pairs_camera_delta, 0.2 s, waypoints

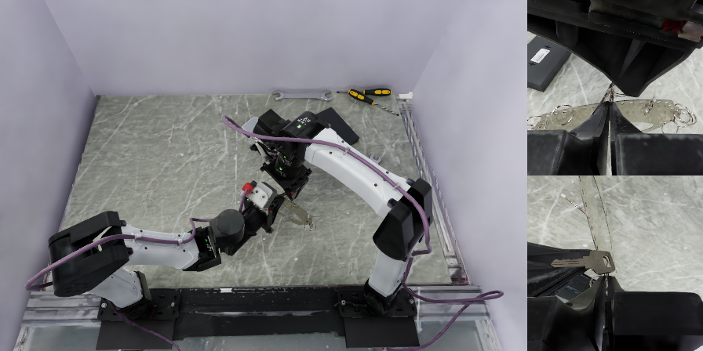R 68 46 869, -11 41 90, 72 -60 36, 3. L 41 61 875, 67 -60 44, 74 53 -41, 2. Camera 957, 2 -52 -86

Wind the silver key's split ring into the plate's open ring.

R: position x=-2 y=-2 z=+1 rotation rx=+0.9 ry=-1.0 rz=+0.4 grip=-3 | L: position x=-1 y=-1 z=+3 rotation rx=+9.0 ry=-7.7 rz=+8.4 grip=-2
